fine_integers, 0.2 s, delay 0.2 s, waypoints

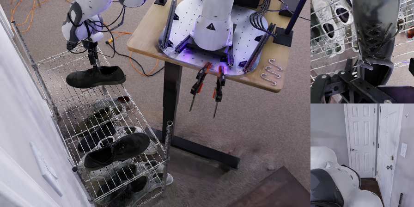R 106 -551 -215, 12 16 -98, -86 -48 -19, 87. Camera 947 127 863, -54 -22 -81, -38 93 0
10563,-55138,-21453,-25439,14760,-402,8727

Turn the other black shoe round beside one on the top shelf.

11554,-55219,-25221,-25196,15119,-523,8759
